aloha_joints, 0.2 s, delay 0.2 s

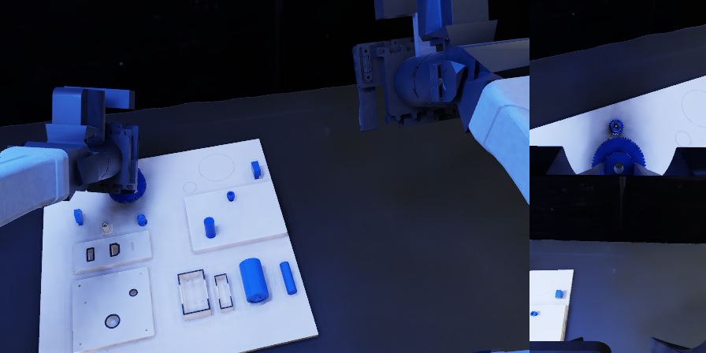R joints 0 72 71 -41 -1 -1, 337 -247 228, 74 2 -68, 2 -100 -1, 74. L joints -14 103 62 -5 1 1, 428 138 59, 67 -18 -71, -26 -96 0, 30. Camera -122 5 725, 61 -11 -78, -18 -98 0
[-0.251, 1.796, 1.087, -0.090, 0.010, 0.009, 0.40, 0.006, 1.262, 1.234, -0.714, -0.019, -0.012, 1.00]

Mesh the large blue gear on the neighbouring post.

[-0.249, 1.792, 1.081, -0.069, 0.012, 0.010, 0.00, 0.006, 1.262, 1.234, -0.714, -0.019, -0.012, 1.00]
